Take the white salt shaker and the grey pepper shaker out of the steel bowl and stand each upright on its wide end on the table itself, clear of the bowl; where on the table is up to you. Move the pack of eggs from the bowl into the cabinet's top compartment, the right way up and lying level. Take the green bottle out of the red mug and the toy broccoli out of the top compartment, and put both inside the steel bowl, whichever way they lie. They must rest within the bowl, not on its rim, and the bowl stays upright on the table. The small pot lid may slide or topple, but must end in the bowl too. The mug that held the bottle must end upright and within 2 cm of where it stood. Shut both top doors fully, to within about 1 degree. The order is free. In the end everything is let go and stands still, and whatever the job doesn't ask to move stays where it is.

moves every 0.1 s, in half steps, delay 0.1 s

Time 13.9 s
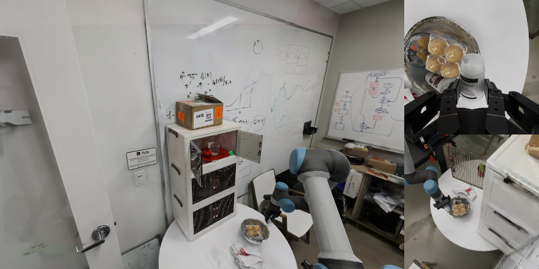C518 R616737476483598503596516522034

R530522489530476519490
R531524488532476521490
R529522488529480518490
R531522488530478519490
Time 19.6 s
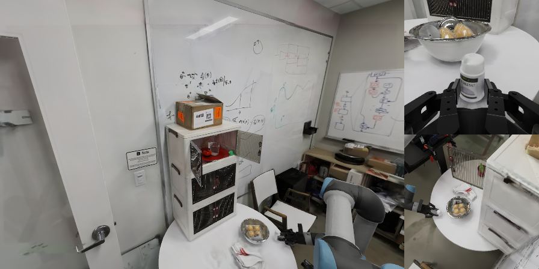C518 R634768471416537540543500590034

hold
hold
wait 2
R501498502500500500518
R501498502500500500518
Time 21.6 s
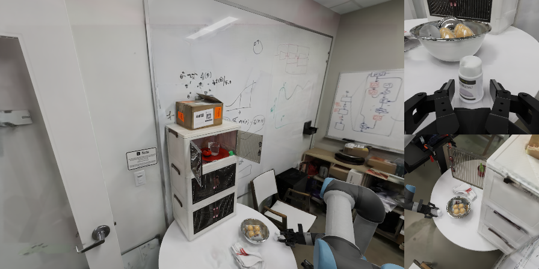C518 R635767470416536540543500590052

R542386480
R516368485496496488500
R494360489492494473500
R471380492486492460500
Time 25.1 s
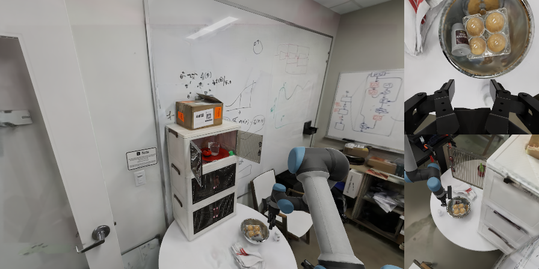C518 R611739467491599491524511596052

R401574483456478405500
R393554487465472400500
R390534492475466400500
R389518498486462407500
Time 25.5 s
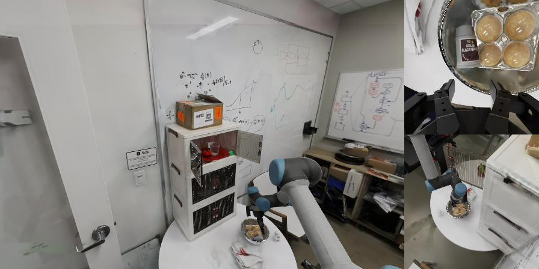C518 R600748465529592473523521595052

R393504502493460417500
R404498504500464432500
R426498502501470449500
R450500501501480466500
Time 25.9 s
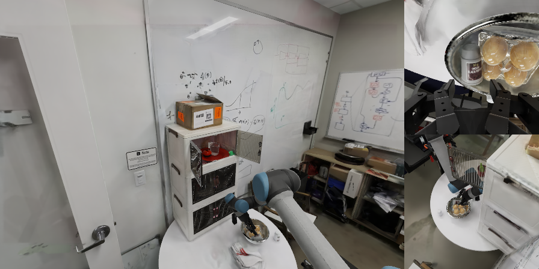C518 R587749466563574476515518597052

R470504498501488482500
R486506495500494490500
R494508495
R498508494
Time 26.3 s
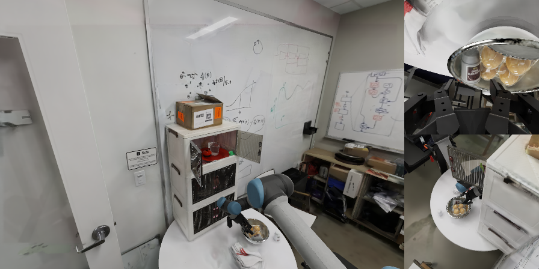C518 R582748466572567481511516598052

R501508494
R502508496
R502506496
R503504498
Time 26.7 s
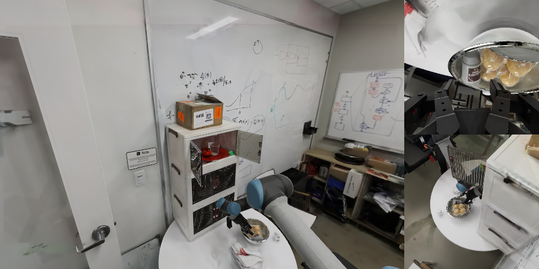C518 R582748466572566482511516598052

hold
hold
hold
hold
R509506498500502500488
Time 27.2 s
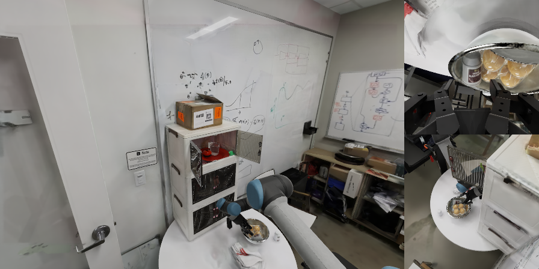C518 R582749466573566481510516598052

R515512496500502500488
R521518494500504500488
R525522493
R521520494
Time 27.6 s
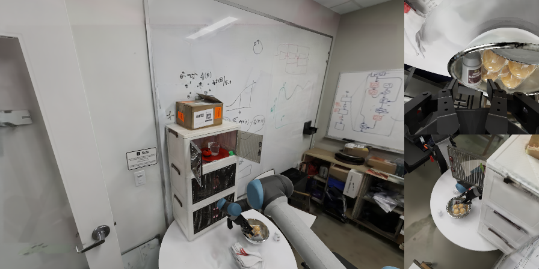C518 R583750465573566481511516598042

R521520494
R521518494
R521518494
R521518494
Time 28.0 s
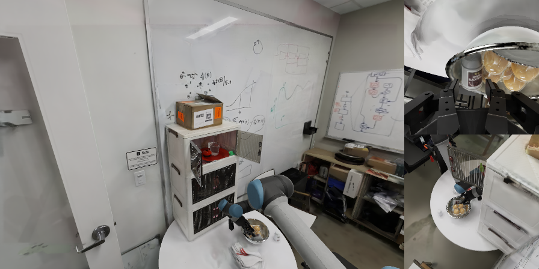C518 R586752465572566480512516598040

R519516495
R515514496
R515512496
R513512497
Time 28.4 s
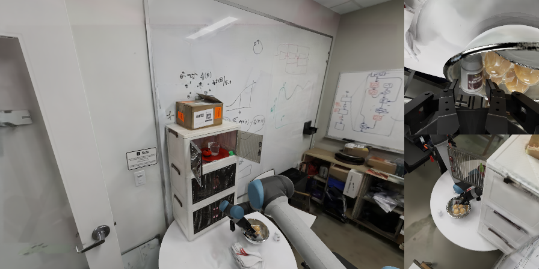C518 R588754464572566480512516598040

R512510496
R510510497
R510508497
R510508497
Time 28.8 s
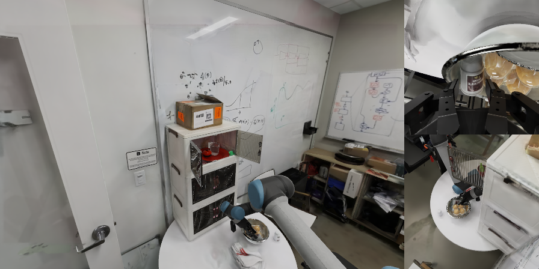C518 R589755464572566480512516598040

R510508497
R510508497
R508506497
R506506498
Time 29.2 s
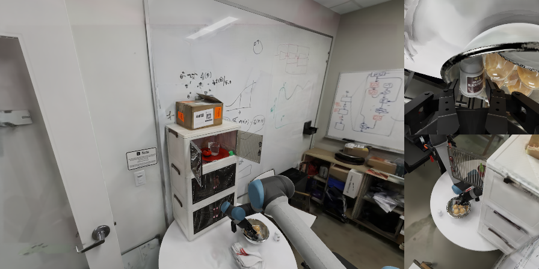C518 R590756464572566480512516598040

R506506498
R506506498
R508506497
R508506497
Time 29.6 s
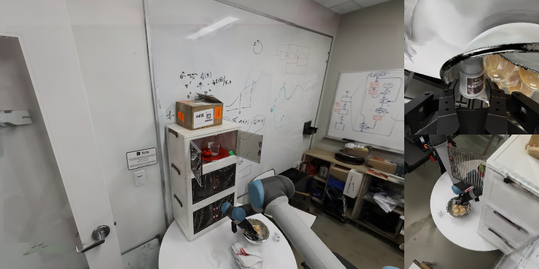C518 R590757463572566480512516598040

R509506498
R509506498
R506504498
R506504498
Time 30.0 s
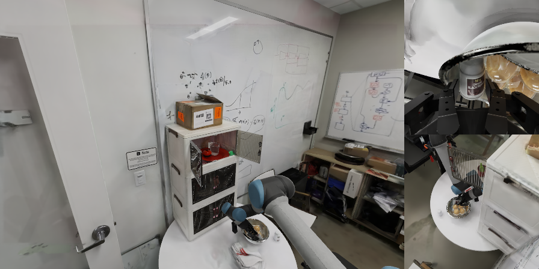C518 R591757463572566480512516598040

R504504499
R504504499
R503504498
R503504498
R503504498
R503504498
R503502498
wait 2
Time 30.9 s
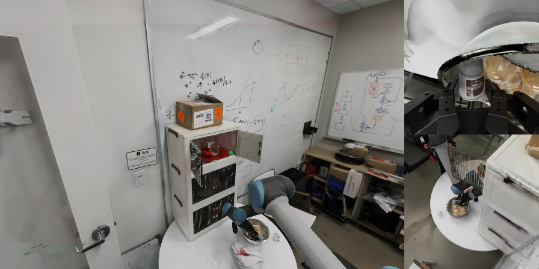C518 R592758463572566480512516598040

R500502497500500500460
R502502499500500500460
R502502499500500500460
hold
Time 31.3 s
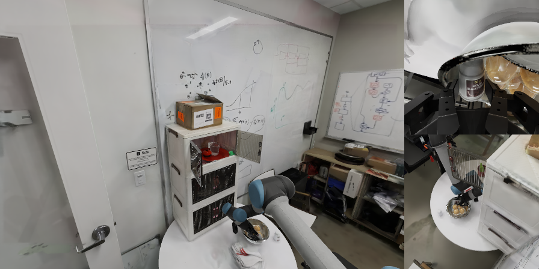C518 R592758463572566480512516598036

R500502500500500500469
R500500500500500500469
R500500500500500500469
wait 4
R497488500
R496476501
R490436503500500503490
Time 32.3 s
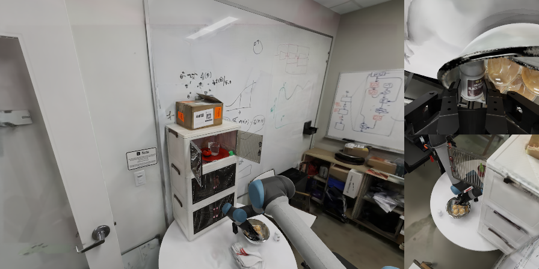C518 R592758463572566480512516598031

R482398506
R488392504502500522490
R496396501503502536490
R505418496507502551490
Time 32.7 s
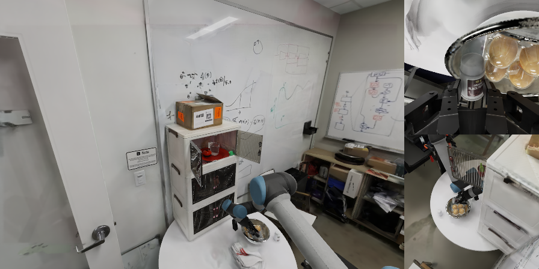C518 R591750463570568480512517598031

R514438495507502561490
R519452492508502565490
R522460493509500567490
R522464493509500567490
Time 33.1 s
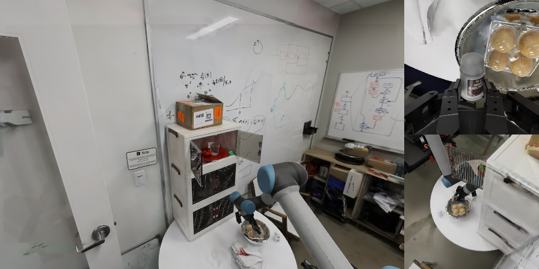C518 R593742461553583480509518598028

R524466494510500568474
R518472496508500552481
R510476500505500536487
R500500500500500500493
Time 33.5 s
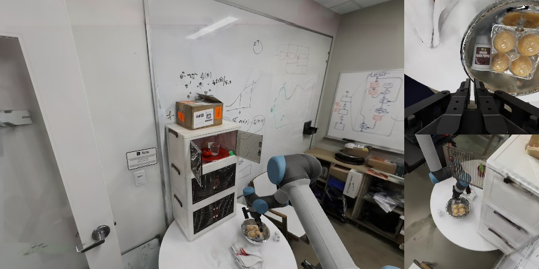C518 R596740460529594482505517598004

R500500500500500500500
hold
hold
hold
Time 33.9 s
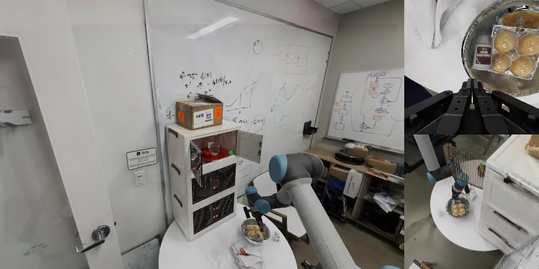C518 R596740459527595482505517598001

hold
R497498502500500500540
R498498501500500500540
R498498501500500500540
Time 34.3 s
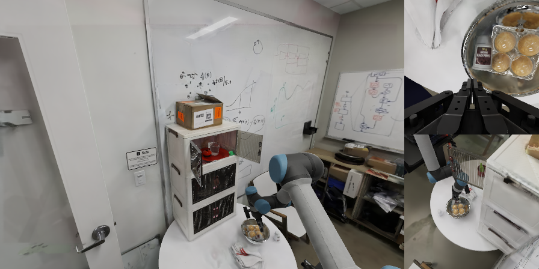C518 R596740459527595482505517598001

R498498501500500500540
R498498501500500500540
R498498501500500500540
R498498501500500500529
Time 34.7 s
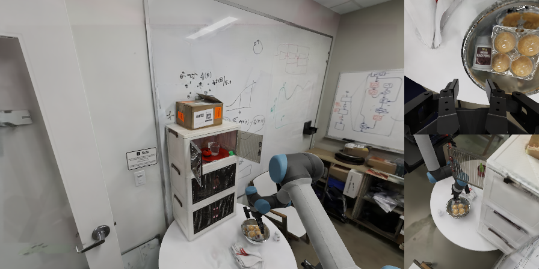C518 R596740459527595482505517598041

R498498501500500500528
R501498502500500500521
R501500502500500500509
hold
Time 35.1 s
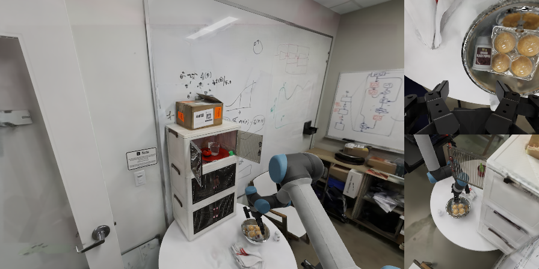C518 R596739460527595482505517598069

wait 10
R498504501500500497500
R492514503496502488500
R483530508492506473500
R471544512488506456500
R461554515486506440500
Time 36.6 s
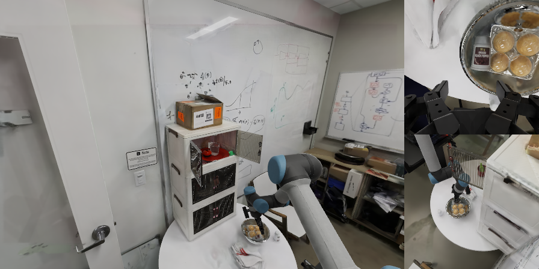C518 R595741461531593481506518598070

R451556518487504429500
R444552519492498425500
R439546520496494427500
R441536515500490434500
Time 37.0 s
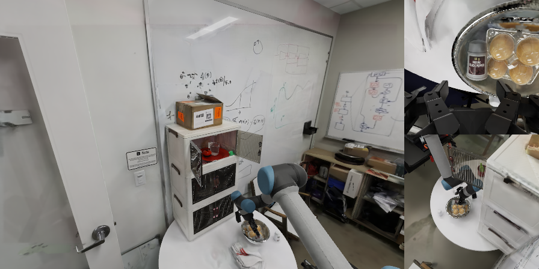C518 R590747463554580475514520597070

R451526512503490449500
R467518506501492466500
R478510502502494480500
R488508497501498489500
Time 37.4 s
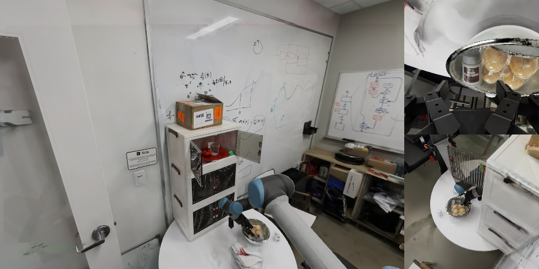C518 R585750465572566478515517598070

R492506496
R496504495
R496504495
R499504496
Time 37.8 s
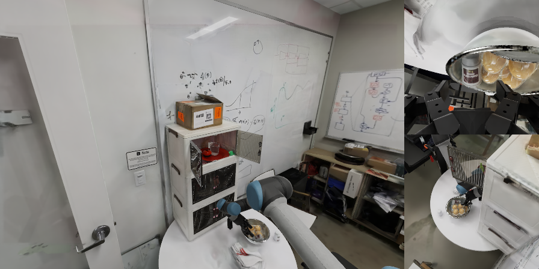C518 R584750465574564479515515598070

R499504496
R499502498
hold
hold
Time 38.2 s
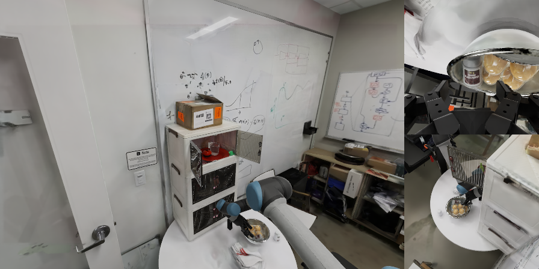C518 R583751465574563479515515598070

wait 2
R507504499499498506471
R513508497500498510471
R520512497500498510471
R525514496502500509490
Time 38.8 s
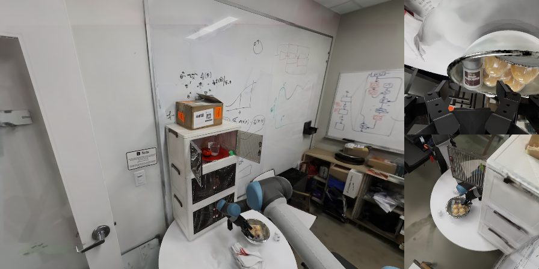C518 R584752464573565479514516598064

R523510497502500506482
R522510498
R519508498
R519508498
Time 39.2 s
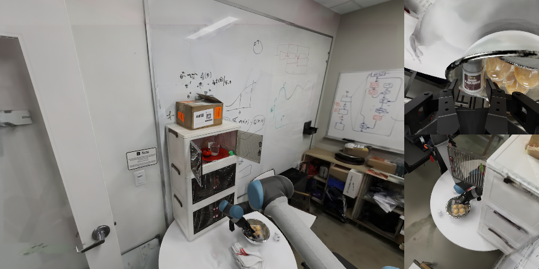C518 R586754464572567479513516598041

R517508499
R517508499
R517508499
R516508498
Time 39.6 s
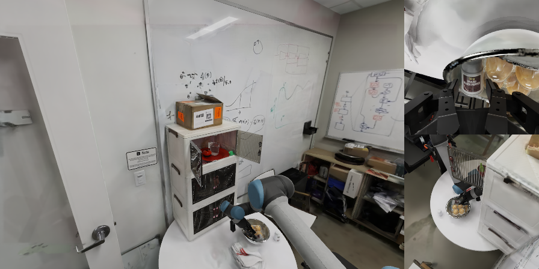C518 R588755464571567480513516598041

R516510495
R514508495
R514510495
R512508496
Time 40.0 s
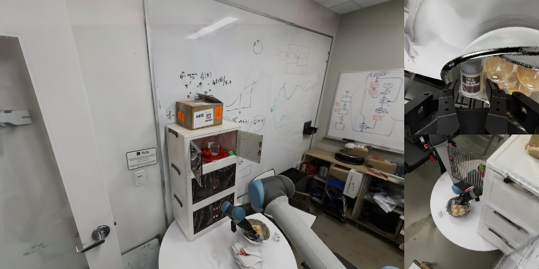C518 R589756463571567480513516598041

R512508496
R512508496
R510508497
R510508497
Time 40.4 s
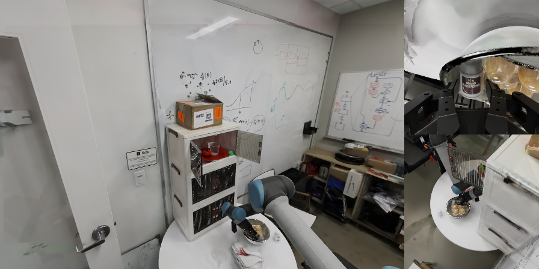C518 R590757463571567480513515598041

R509508495
R509508495
R511506494
R512506496
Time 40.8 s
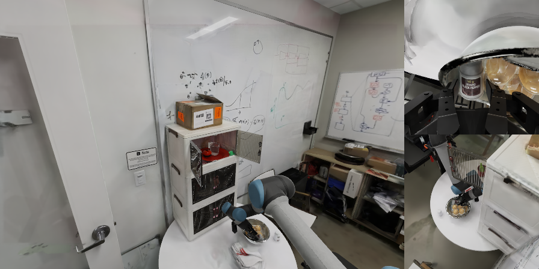C518 R591758463571567480513515598041

R512506496
R512508496
R509506495
R509506495
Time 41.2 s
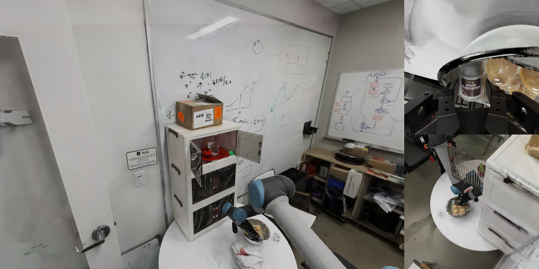C518 R592758463571567480513515598041

R509506495
R508506497
R508506497
R508506497
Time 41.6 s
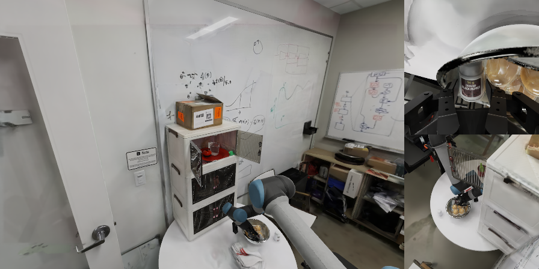C518 R592758463571567480513515598041

R506504495
R506504495
R505504496
R505504496
R505504496
R505504496
R505504496497500500460
R505504496497500500460
R505504496497500500460
R505504496
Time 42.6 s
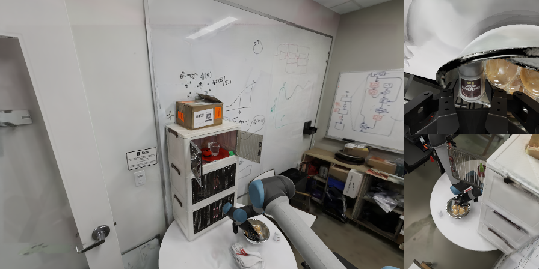C518 R592759463571567480513516598036

R505504496500500500469
R503502498500500500470
R503500498500500500470
R502500499500500500470
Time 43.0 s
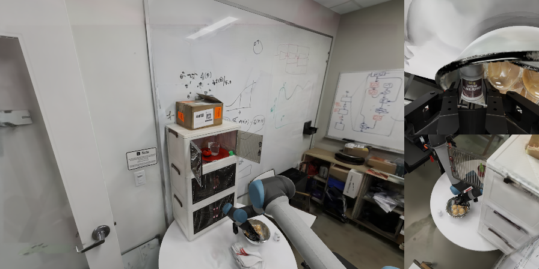C518 R593759462571567480513516598030

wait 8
R498488501
R496476501
R490436503500500503490
R482398506
R488392504503502520490
R496396501505502536490
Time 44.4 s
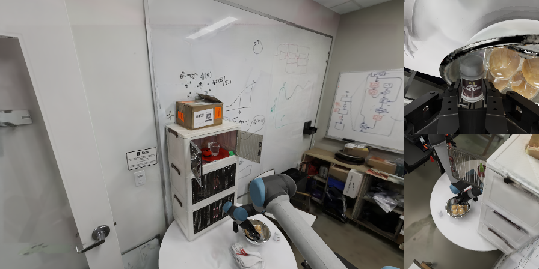C518 R592754462571567479513517598030

R505418496507502551490
R514438495508502559490
R519452492509500564490
R522460493509500567490
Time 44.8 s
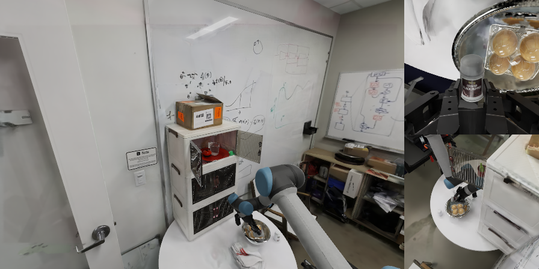C518 R593745461557579479511518598030

R524464494509500567490
R524466494509500567490
R516472498508500552490
R511476501507500535490
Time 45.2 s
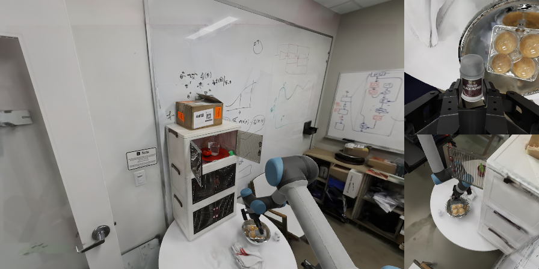C518 R596741459534592481507518598030

R505482504506500521490
R502486506503500510490
R499488506
R499490506
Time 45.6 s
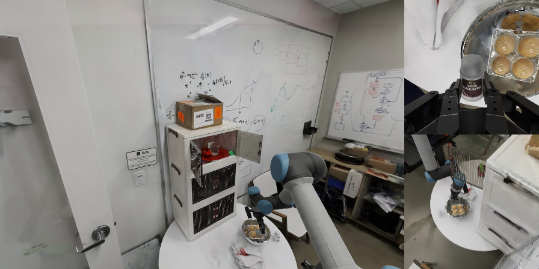C518 R597740459523596483505517598030

R499492506
R498494504
R500496503
hold
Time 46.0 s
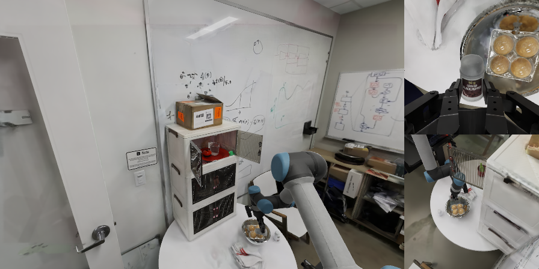C518 R597739459522596483505516599030

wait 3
R509506495502500509490
R518508491502500519490
R527512486504500528490
R527510486502500526490
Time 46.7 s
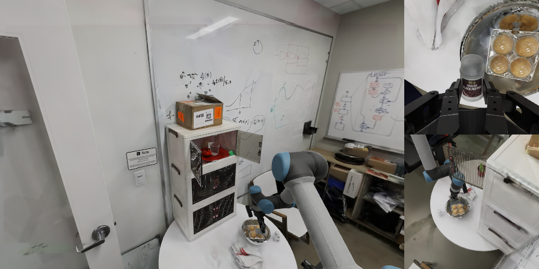C518 R598739459519597484504516599030

R532510485503500530490
R533510484503502530490
R536512485504502535490
R532510485503502530490
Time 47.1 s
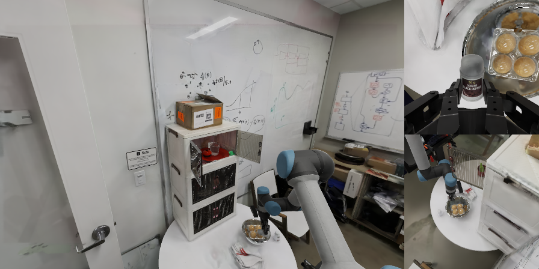C518 R601740458507599485503515599030

R532510485505500532490
R533510484503500533490
R538510483504500535490
R532508485503500530490
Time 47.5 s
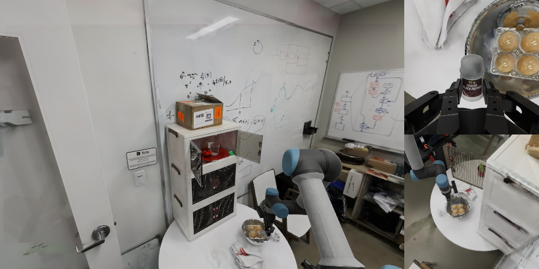C518 R605742456494599486501514599030

R533510484503500530490
R533510484505502532490
R536512482504502535490
R531512484503502530490
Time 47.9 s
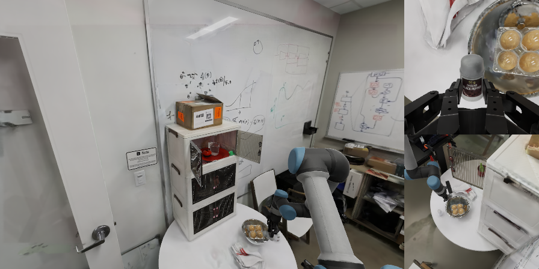C518 R610742454481597488500513599030

R532514483502500532490
R532514480503500533490
R536516477503500536490
R530516479502500532490
